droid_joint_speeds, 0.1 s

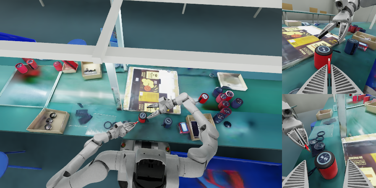R joints -24 -42 -58 -76 33 -14 73, 468 11 119, -19 82 -53, 97 9 -21, 104. L joints 126 53 -13 -129 -40 7 -22, 354 123 100, 59 -69 -42, -71 -69 14, 6. Camera -106 44 1336, 53 3 -85, 9 -100 2

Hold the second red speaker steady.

[0.39, 0.24, -0.35, 0.08, -0.59, 0.63, 0.23, 0.03, -0.07, 0.17, 0.16, 0.02, 0.23, 0.18, 0.18, 1.00]
